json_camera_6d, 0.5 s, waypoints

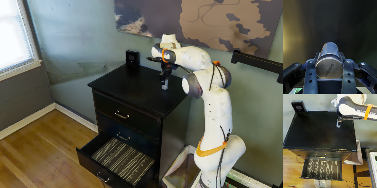R 168 -83 1478, 0 84 55, 60 -44 67, 44. Camera 791, 0 -84 -55
{"arm": {"position": [0.168, -0.083, 1.478], "rotation": [-0.799, -0.331, 0.501, 0.601, -0.438, 0.669], "gripper": 0.044}}

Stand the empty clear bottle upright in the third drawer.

{"arm": {"position": [0.156, -0.115, 1.439], "rotation": [-0.799, -0.328, 0.504, 0.601, -0.436, 0.670], "gripper": 0.005}}
